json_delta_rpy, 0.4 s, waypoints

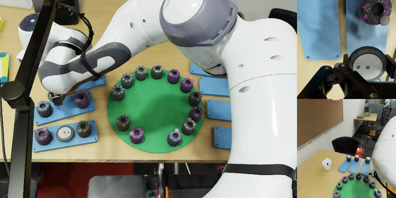R 502 432 81, 2 3 -100, -96 -27 -3, 61. Camera -12 202 877, 53 -10 -84, -5 -100 9

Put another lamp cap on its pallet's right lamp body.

{"arm": {"position": {"x": -9.1, "y": -13.2, "z": 7.5}, "rotation": {"roll": -1.8, "pitch": 0.9, "yaw": -0.1}, "grip": 0.24}}
